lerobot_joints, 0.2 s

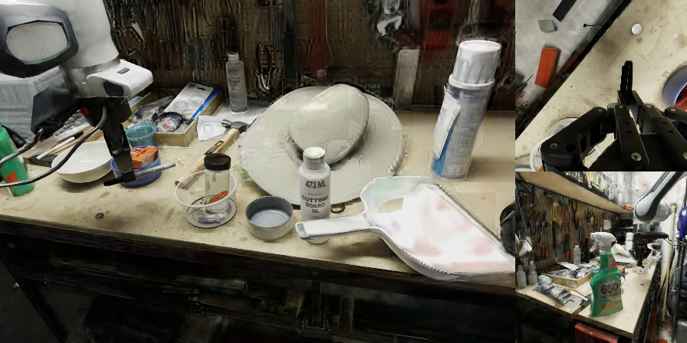R joints -1 -2 -26 -139 -1 138 22, 435 -213 91, 0 1 -100, 75 66 1, 12. Camera -25 -627 449, 79 27 -56, 27 -96 -8
{"j1.pos": -0.6, "j2.pos": -1.9, "j3.pos": -25.8, "j4.pos": -138.7, "j5.pos": -0.5, "j6.pos": 138.1, "j7.pos": 21.6, "grip.pos": 14}

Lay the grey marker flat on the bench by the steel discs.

{"j1.pos": 0.4, "j2.pos": -4.4, "j3.pos": -23.0, "j4.pos": -142.5, "j5.pos": -3.4, "j6.pos": 140.0, "j7.pos": 41.2, "grip.pos": 0}
